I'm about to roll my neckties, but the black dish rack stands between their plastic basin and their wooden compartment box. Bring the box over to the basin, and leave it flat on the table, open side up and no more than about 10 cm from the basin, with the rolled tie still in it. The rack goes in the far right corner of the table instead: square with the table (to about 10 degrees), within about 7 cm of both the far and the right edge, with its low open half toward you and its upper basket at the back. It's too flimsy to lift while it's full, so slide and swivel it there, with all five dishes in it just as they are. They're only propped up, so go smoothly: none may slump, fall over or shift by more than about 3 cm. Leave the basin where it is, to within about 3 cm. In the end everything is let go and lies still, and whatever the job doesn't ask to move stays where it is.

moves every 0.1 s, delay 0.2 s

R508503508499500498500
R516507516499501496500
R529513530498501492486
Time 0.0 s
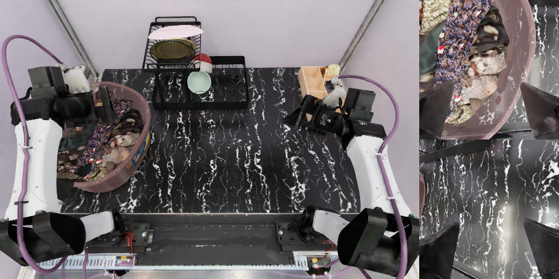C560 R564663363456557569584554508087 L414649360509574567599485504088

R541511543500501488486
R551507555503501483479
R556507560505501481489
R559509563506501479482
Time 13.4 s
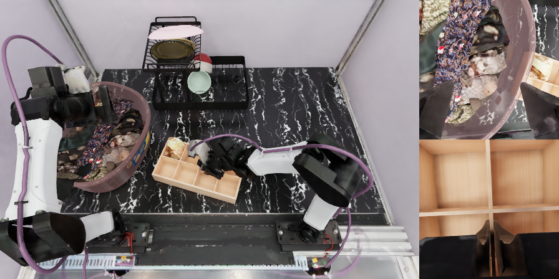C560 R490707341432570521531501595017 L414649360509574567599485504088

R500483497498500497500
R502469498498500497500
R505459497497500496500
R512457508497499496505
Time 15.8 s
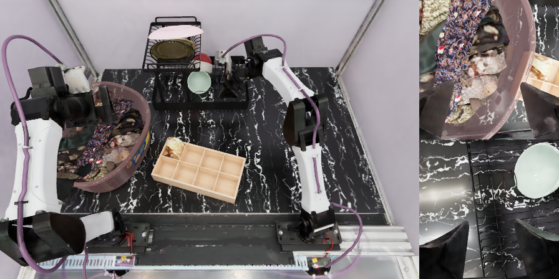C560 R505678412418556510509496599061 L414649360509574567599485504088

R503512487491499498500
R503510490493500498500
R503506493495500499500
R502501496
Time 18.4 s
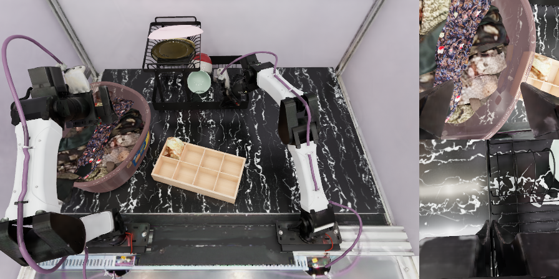C560 R505696408418557498501505600004 L414649360509574567599485504088

R494505501
R501505503501501498497
R507506505501503496497
R518508505500503494497
R526510505500504493497
R540512503499504491497
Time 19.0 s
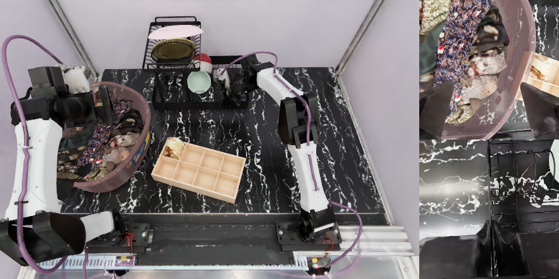C560 R505696408418557498501504600003 L414649360509574567599485504088

R554514501496505489497
R562516498495504489497
R565516495495502489497
R566515493495501489497
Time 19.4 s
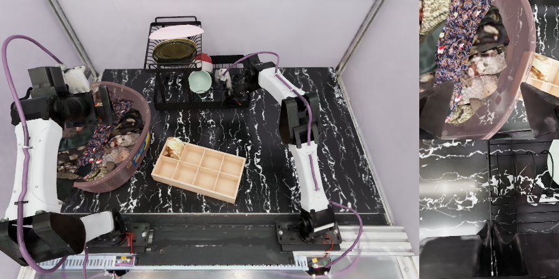C560 R509696408418557498498501600003 L414649360509574567599485504088

R564516491495501489497
R562517489494500490497
R561519487494500490497
R560520486494500490497
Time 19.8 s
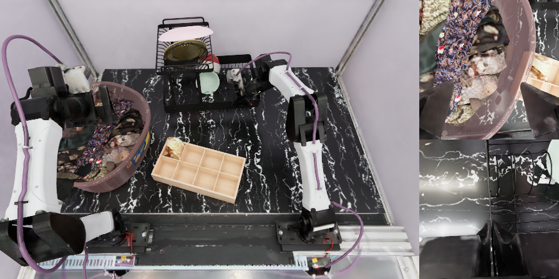C560 R521696408417556496495500600003 L414649360509574567599485504088

R560519484494500489497
R559521483494500489497
R559519481494500489497
R558519480494500489497
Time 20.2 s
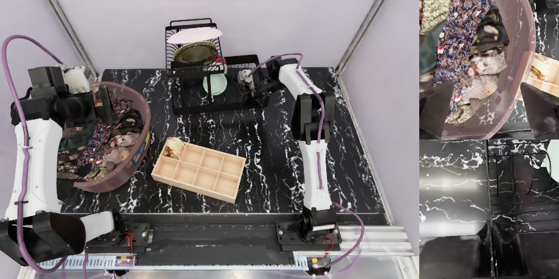C560 R529696406416555494493500600003 L414649360509574567599485504088

R558520478493500489497
R557521476493500489497
R557523475493501489497
R557522473493501488497
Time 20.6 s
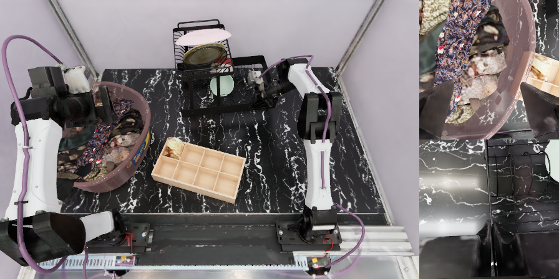C560 R537696404415553494493500600003 L414649360509574567599485504088

R558522471494502487497
R558520470494502486497
R558518469493502485497
R556520469493502485497
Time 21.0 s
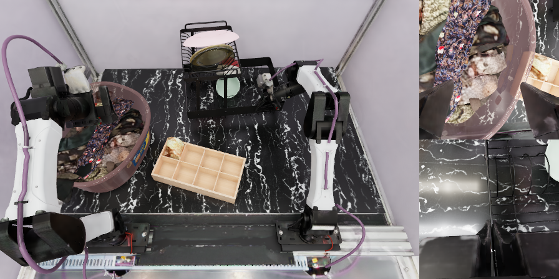C560 R543696401414551495494500600003 L414649360509574567599485504088

R553517468493502485497
R552517467493503485497
R551517466493503485497
R549515465493504485497
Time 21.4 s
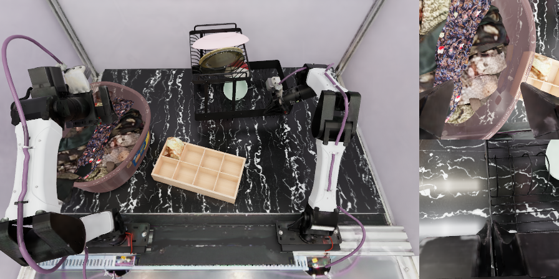C560 R550696397414551497497500600003 L414649360509574567599485504088

R548513465493504485497
R546515465493504486497
R545514465493504486497
R543514464493504486497
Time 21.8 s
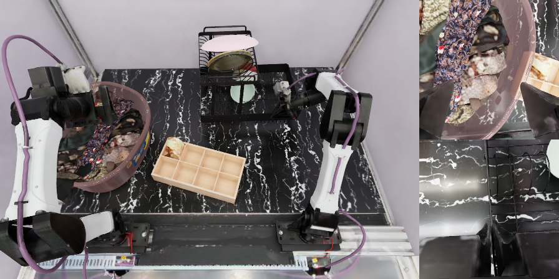C560 R557696391414551502502500600003 L414649360509574567599485504088

R542515463493504486497
R541515463492504486497
R540516463492505486497
R539516463492505486497
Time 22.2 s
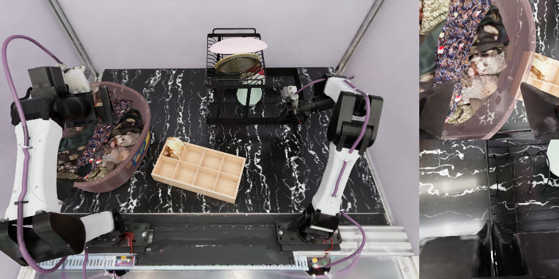C560 R562696386414551505506500600003 L414649360509574567599485504088

R538517462492505486497
R538516461492505486497
R537515461491505486497
R535515461491505486497
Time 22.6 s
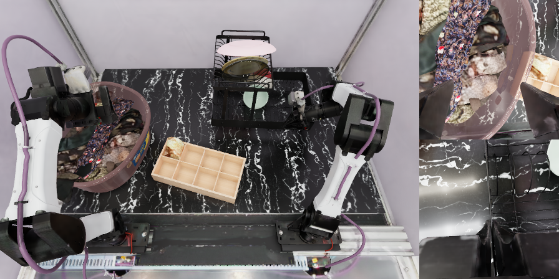C560 R567696381415551510512500599003 L414649360509574567599485504088

R534513461491505486497
R533513460491505486497
R532512459491505486497
R531511459490506486497
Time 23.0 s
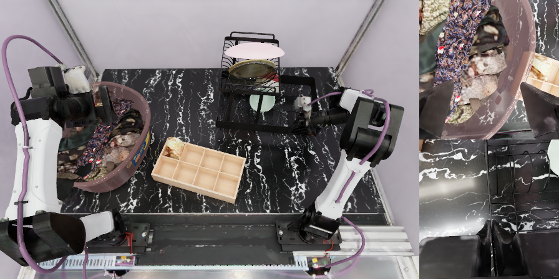C560 R571696375416552515517500598003 L414649360509574567599485504088

R529512458490506487497
R528514458490506487497
R526515458490506487497
R525515458490506488497
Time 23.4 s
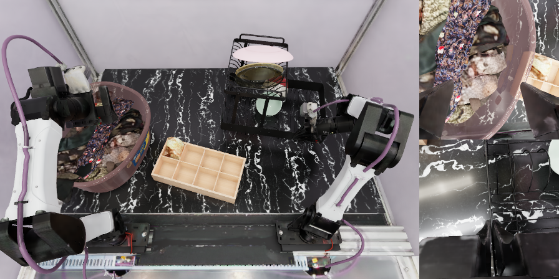C560 R575697369418553520523500597003 L414649360509574567599485504088

R523515458489506488497
R522516458489505488497
R521518458489506488497
R519517457489506488497
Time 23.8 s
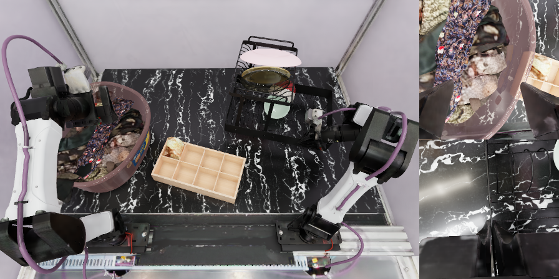C560 R577697363420554525530500595003 L414649360509574567599485504088

R518518456488506488497
R516517456488506488497
R514518456488506489497
R512518456487506489497
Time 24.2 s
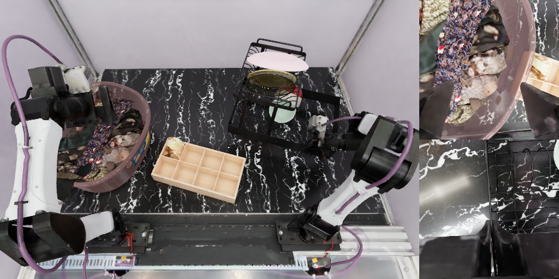C560 R579697356422554531537500593003 L414649360509574567599485504088

R511517456487507489497
R509516456487507489497
R507518456486507489497
R506520457486508490497
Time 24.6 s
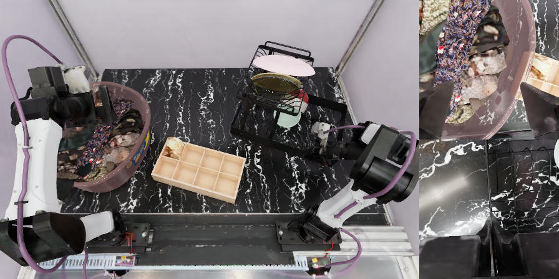C560 R579697350425555537544500590003 L414649360509574567599485504088

R504518458486508490497
R503518459486508490497
R502519460485508490497
R503519465485506491497
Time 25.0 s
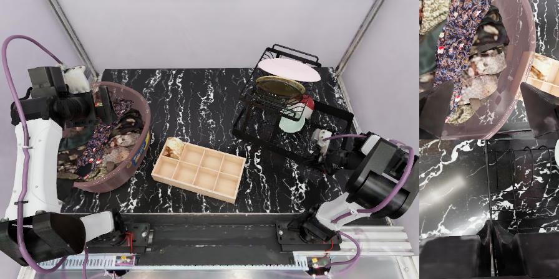C560 R578697343429556543552500585003 L414649360509574567599485504088

R504519467485506491497
R504520469485505492497
R503522468485506492497
R504522470485505492497
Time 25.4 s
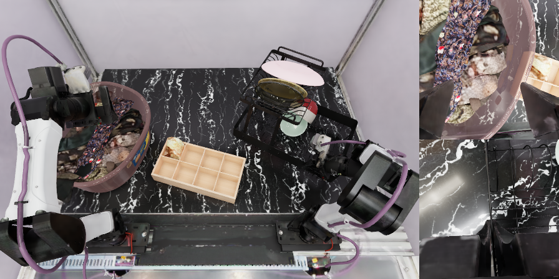C560 R577697340432557546556500583003 L414649360509574567599485504088

R504521470485505492497
R504523470485505492497
R505522471485504492497
R506522472485504492497
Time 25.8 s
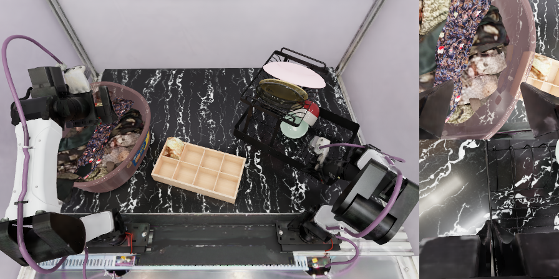C560 R576697338434557548559500581003 L414649360509574567599485504088

R507522475485503492497
R507522475485502492497
R507522476485502492497
R507521476485502492497
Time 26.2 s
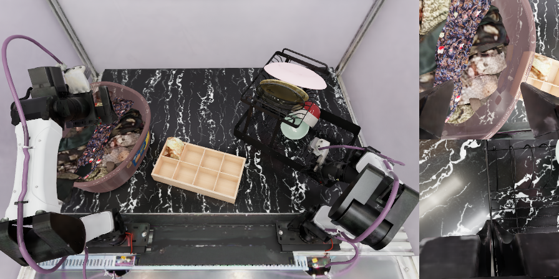C560 R576697337435557549560500580003 L414649360509574567599485504088

R500500500500500500497
hold
hold
R500501498
R500501498
R501501498
R501501498
R501501499
hold
R501501499
R501501499
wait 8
R505500503500502499497
R510500507500505499497
R515500513500507499497
R520498518501510499497
R527495527503512497497
R533492536506514495497
R533491540507514494496
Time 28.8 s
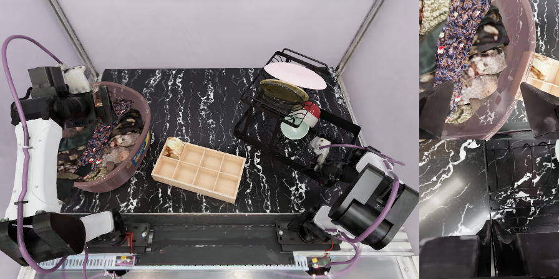C560 R576697337435557550562503578004 L414649360509574567599485504088

R533490545509514492496
R533490547509515491495
R532490548508515491495
R530492547508516490495
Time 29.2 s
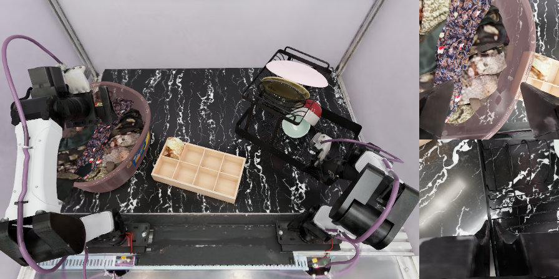C560 R577697341438558552568507573006 L414649360509574567599485504088

R529493546508517490494
R528492546508519490494
R527491544508520491495
R526488544509521491495
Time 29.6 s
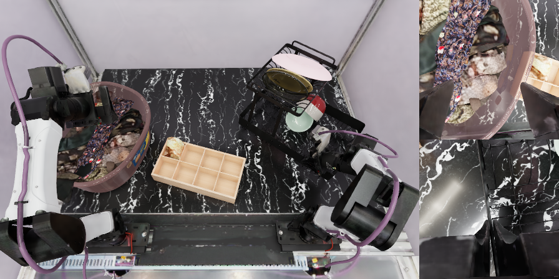C560 R578697349444560557574506567005 L414649360509574567599485504088

R525489544509522491495
R525488544510523492495
R525486545510524492495
R526487545510525492495
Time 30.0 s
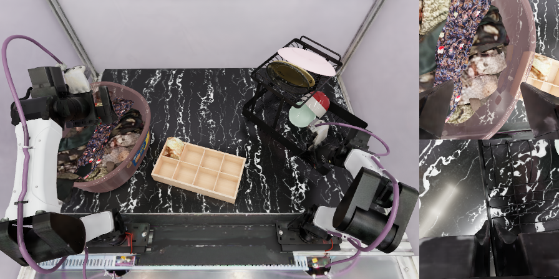C560 R577697355450561562581506559005 L414649360509574567599485504088

R526486545510526493495
R526488545510527493495
R527490545510528493495
R528492545510528494495
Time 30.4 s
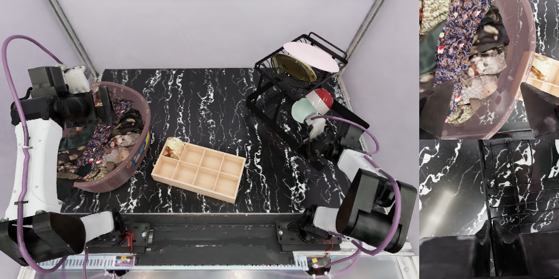C560 R576697360457561566586506551005 L414649360509574567599485504088

R529491544510528494495
R529487544510528494495
R528487542510528495496
R527486542510528495496
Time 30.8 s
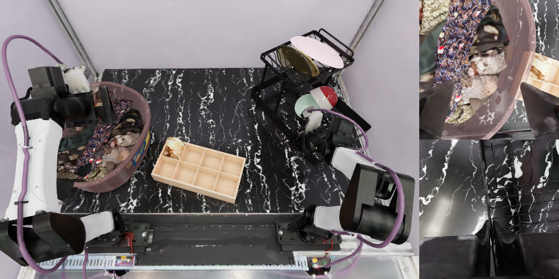C560 R576697367465560572591505541004 L414649360509574567599485504088

R527486543510528496496
R527486544509528496496
R527483546510528497496
R526481552510531499496
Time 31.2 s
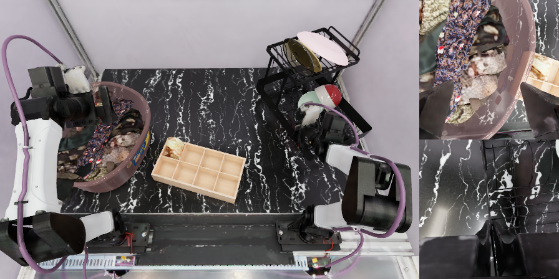C560 R576697373471559575594503534004 L414649360509574567599485504088

R527480550511530498496
R526477545511527499496
R524475544511526499496
R522472546512525500496
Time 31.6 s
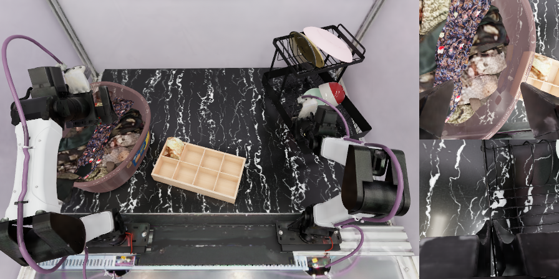C560 R576697382482559579598503521004 L414649360509574567599485504088

R521472548513525500496
R519472550514524500496
R516470551515523500496
R512466552516520500497
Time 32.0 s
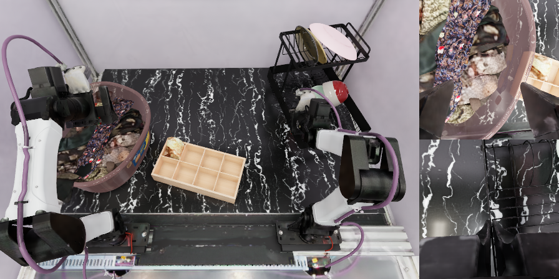C560 R576698390491559580600502509003 L414649360509574567599485504088

R510463554517520500497
R508463555517520501497
R507463548518515500497
R504464538517511500497
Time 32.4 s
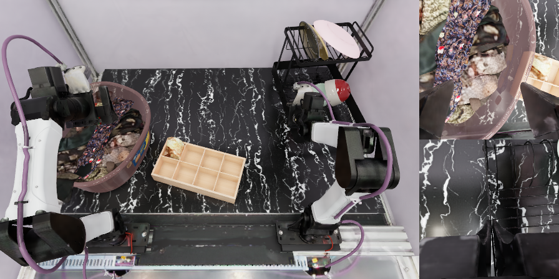C560 R575698398498559580600501501003 L414649360509574567599485504088

R502463537517509500497
R501464538518508500497
R500463537518506500497
R500464536518505500497
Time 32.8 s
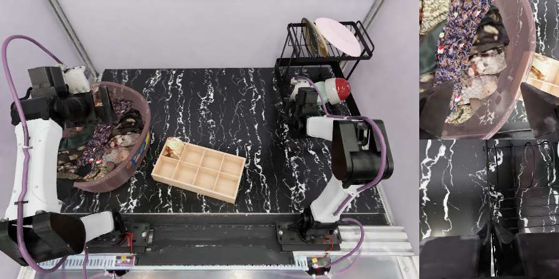C560 R574698400501559581600501498003 L414649360509574567599485504088

R499463537518504499497
R499462536518504499497
R501463534517504499497
R503463532517505499497
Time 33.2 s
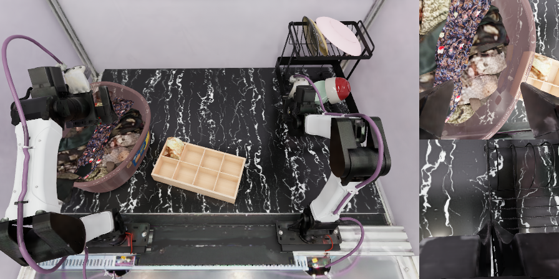C560 R574697402502559581600501497003 L414649360509574567599485504088

R503463530517504499497
R502464529517504499497
R503466529517504499497
R503468529517504499497
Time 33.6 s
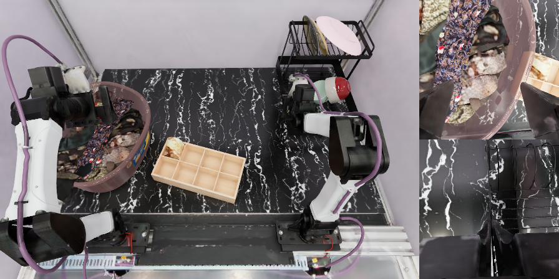C560 R574698403502559581600501497003 L414649360509574567599485504088

R500500500500500500497
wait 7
R500499501501500500529
R500499501501500500529
R500499501501500500526
hold
R498499501
R498499501
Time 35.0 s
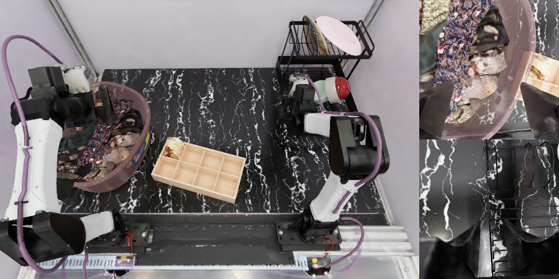C560 R574698403503559581600501496031 L414649360509574567599485504088

R498499501
R499492501
R499485501
R499470501
R499456501
R499441500
R498434497
